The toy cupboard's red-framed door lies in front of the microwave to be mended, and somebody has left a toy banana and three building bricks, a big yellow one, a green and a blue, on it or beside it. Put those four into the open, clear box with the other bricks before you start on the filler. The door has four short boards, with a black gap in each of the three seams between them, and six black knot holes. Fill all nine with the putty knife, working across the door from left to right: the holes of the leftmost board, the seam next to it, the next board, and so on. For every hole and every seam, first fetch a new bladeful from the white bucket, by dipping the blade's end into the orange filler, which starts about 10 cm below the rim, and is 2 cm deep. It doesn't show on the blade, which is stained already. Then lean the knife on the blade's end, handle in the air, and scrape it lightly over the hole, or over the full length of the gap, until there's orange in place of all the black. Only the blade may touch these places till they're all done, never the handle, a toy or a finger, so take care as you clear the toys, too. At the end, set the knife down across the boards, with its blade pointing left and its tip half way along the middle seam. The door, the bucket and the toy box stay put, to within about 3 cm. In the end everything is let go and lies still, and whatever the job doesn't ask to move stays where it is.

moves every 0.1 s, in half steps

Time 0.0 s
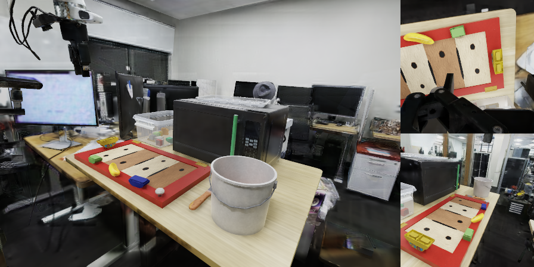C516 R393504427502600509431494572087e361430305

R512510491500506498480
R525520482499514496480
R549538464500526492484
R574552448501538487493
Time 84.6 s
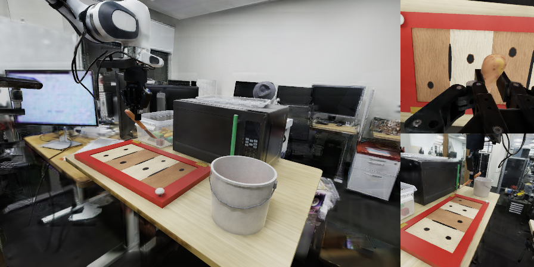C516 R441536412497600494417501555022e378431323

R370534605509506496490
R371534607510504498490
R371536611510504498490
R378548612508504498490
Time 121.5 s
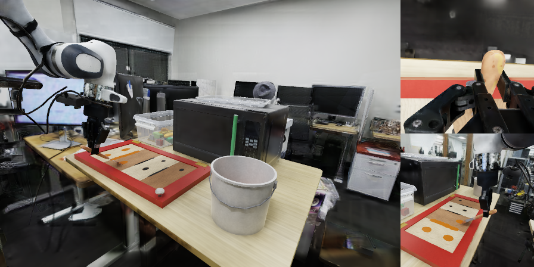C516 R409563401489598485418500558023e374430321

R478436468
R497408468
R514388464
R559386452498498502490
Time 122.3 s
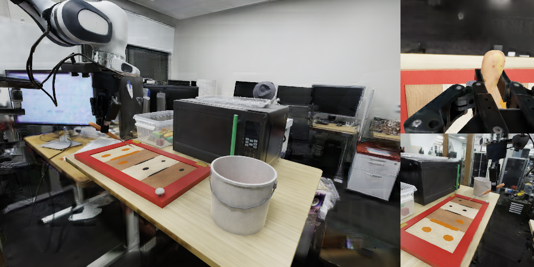C516 R427540389489598486419499559023e369429309

R660446429487492507490
R661450433486492509490
R662452435486492509490
R664452436486494509490
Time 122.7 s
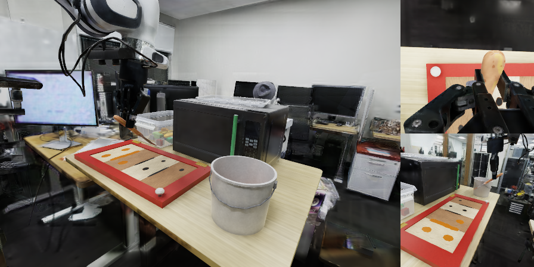C516 R450533378487598482419499559023e375430313

R666452436486494509490
R668450435486492509490
R669450433484492510490
R669450433484492510490
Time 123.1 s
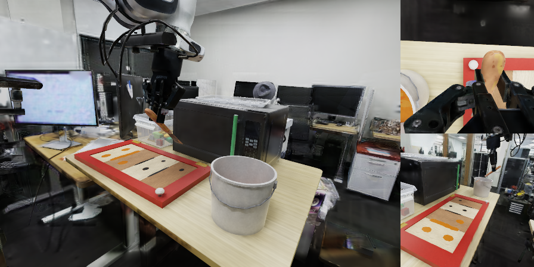C516 R473526368485596479418500558023e386432320

R670450435484494510490
R672450434484494510490
R672450434484494512490
R668462437486494511490
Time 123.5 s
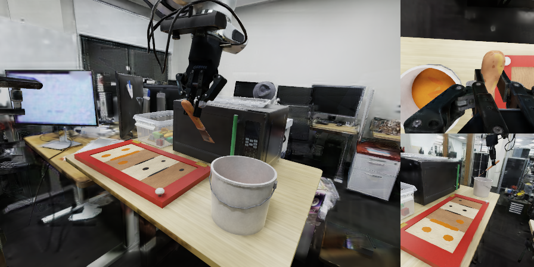C516 R494520360482595475418500557023e399436326

R665474440486494509490
R643510451488494509490
R623538462488494509490
R589580478490494509490
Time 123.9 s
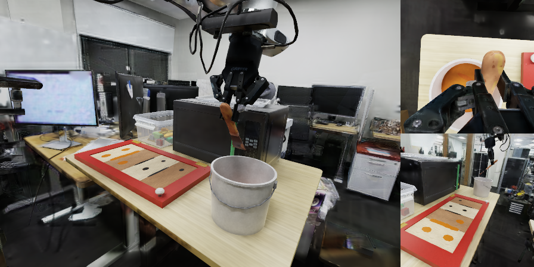C516 R516521351480594471418500557023e417447332

R563608488492496508490
R540626497493496506490
R530632504497496503490
R521618503
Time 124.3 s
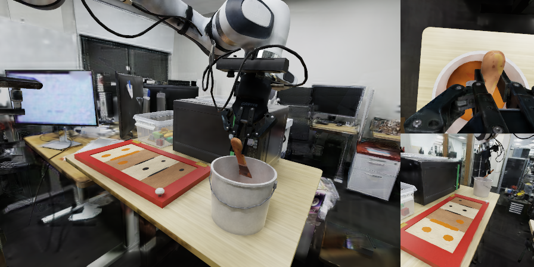C516 R522541351478592468417500556023e425456336

R511604504
R505576503
R501554504
R501528504
